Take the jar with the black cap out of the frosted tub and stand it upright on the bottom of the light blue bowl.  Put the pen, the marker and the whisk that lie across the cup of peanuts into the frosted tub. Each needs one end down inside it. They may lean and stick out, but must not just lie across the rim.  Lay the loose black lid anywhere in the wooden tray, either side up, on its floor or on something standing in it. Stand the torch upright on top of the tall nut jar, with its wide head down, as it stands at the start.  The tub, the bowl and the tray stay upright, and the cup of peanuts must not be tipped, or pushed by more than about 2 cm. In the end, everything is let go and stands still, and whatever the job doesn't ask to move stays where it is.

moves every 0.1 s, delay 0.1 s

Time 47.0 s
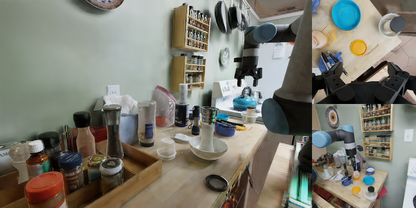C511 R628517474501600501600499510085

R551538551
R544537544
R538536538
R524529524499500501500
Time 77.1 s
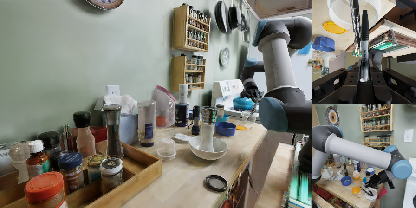C511 R652539487479547414597500476011

R499525500
R499520499
R499512499
R499508499
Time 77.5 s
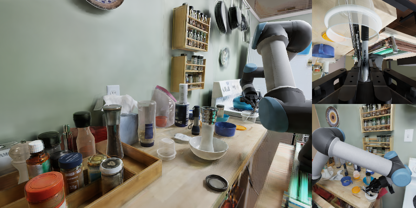C511 R652548487479547414597500476011

R499503500500500500519
R499502499500500500519
R499501499500500500519
R499501499499500500508
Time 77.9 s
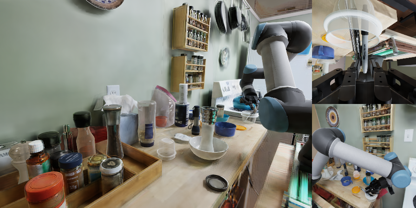C511 R652549487479547414597500476026

hold
hold
hold
hold
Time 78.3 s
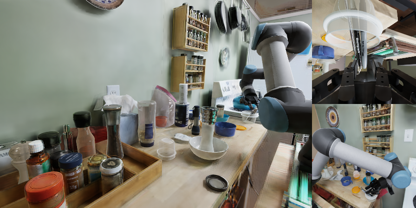C511 R652549487479547414597500476030

R500488507502501499500
R500476513504503498500
R477468508511508493505
R453469497517512488505
R431475486521514486509
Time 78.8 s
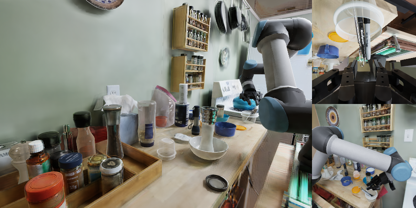C511 R645540489476558422595496468035

R426479482520513487505
R424484477518512488509
R425485475517512489505
R426486472517511489507
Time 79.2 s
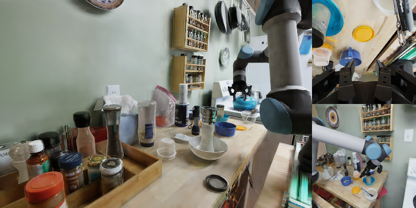C511 R621535483476576440588491454043

R427486470517511489500
R428486467516511489500
R429486465516511490500
R430486463515510490500
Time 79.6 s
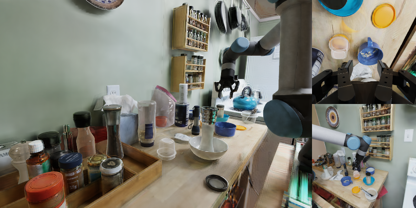C511 R594530472481590460579490440047

R431486461515510490500
R433488459515510490500
R434489457516511490500
R441494461515510490500
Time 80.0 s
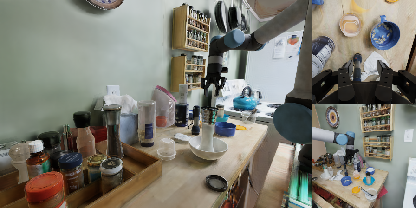C511 R569526458489597481570494429047

R447499465514510491500
R465507477510507493500
R478513486508506494500
R493510495504503497500
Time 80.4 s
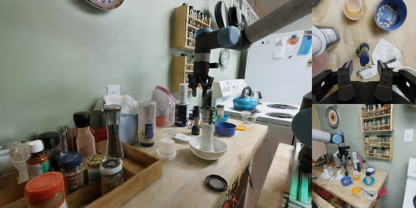C511 R551526446499600498560499420047

R497505498
hold
hold
hold
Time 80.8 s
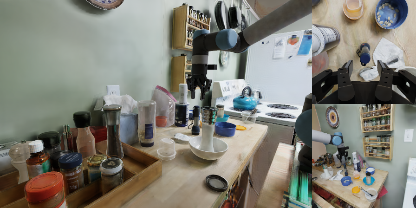C511 R550527445500600500559500420047

hold
R500512500
R500524500
R500533500
R499534500
R500528499
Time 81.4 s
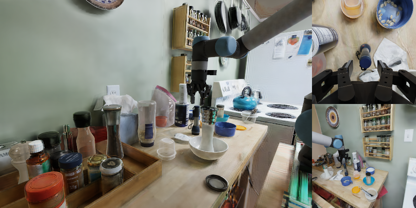C511 R550537446500600500559500419047

R500521499
R500512499
R500508500
R500504499500500500460
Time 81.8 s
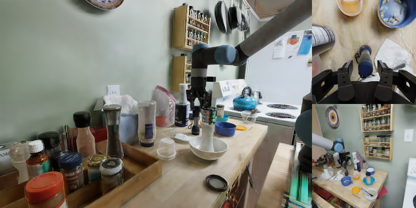C511 R550543446500600500559500419047

R500502499500500500460
R500501499500500500460
R500500500500500499471
R500501500499500499474
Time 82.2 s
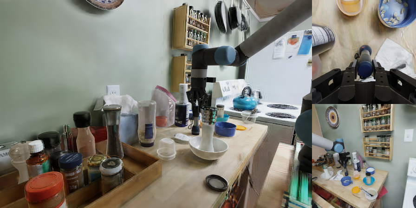C511 R550543445500600500559501419027

R500501500499500500474
R500500499500500500474
R501500499
hold
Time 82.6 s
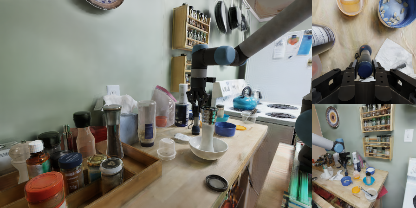C511 R550543445500600500559500419027

hold
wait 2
R500488500
R500475500
R491455496
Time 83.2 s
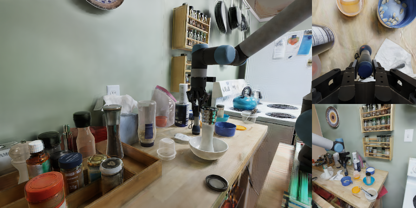C511 R550541445500600500559500419027

R482445492
R467439485
R458441482
R450444478
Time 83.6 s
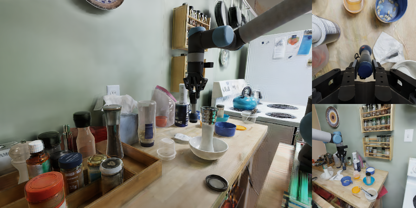C511 R543523441501600500559499419027

R448448477
R446452475
R444453474
R443456473
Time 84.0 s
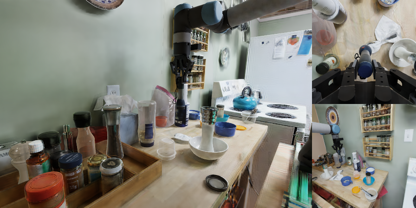C511 R522502431501600500559500419027

R442457473
R441461473
R441464473
R447480475
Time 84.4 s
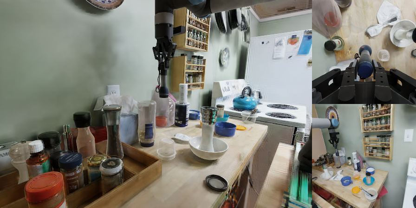C511 R504490422501600500559500419027

R454492478
R472506487
R485510494
R496509499
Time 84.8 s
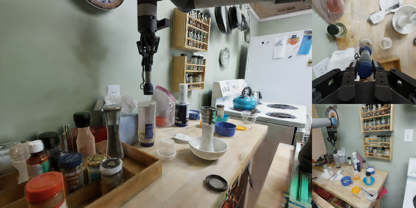C511 R489487416501600500559500419027

R497504499
hold
hold
R498504499
R497508498
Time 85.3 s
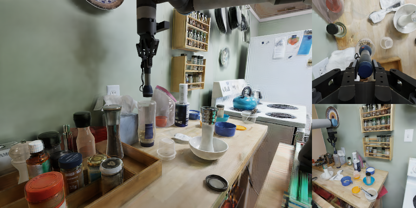C511 R489489415500600500559500419027

R498511498
R499511499
R500509500
R499506500
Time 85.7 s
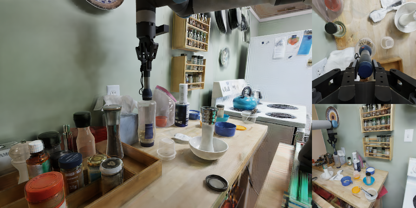C511 R488493415500600500559500419027

R499503500
hold
R500500500500500500528
R500500500500500500528
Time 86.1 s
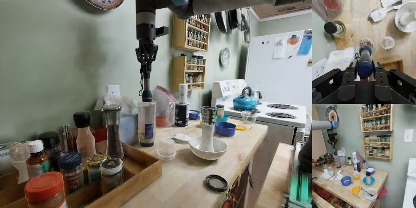C511 R488494415500600500559500419027

R500500500500500500528
R500500500500500500519
R500500500500500500507
hold
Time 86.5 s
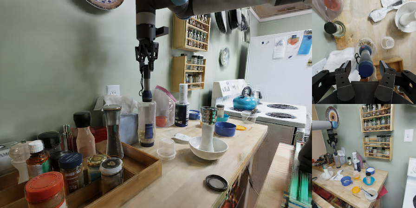C511 R488494415500600500559500419055

hold
R500486500
R500473500
R509459492500501500500
R519456483500502500500
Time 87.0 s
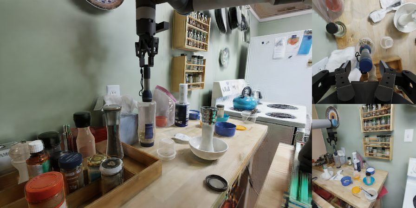C511 R489488415501600500559500419055

R537479468500504501510
R548505459500504501510
R554529452500504501513
R551532453500504500506
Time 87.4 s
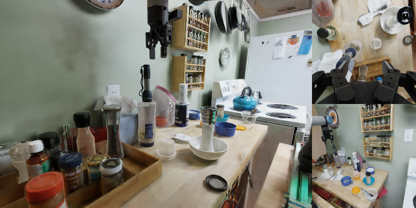C511 R502484403501600500556500417065

R548536451500504500508
R546536450500504500500
R542536447500503501505
R540537445500503501500
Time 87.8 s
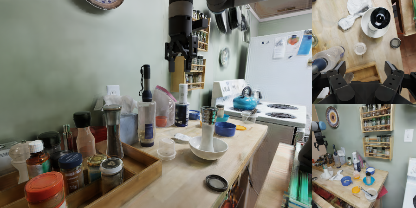C511 R521499383501600500551499414074

R537538443500503501500
R535539443500503500500
R529547449500503500500
R525554454500503501500
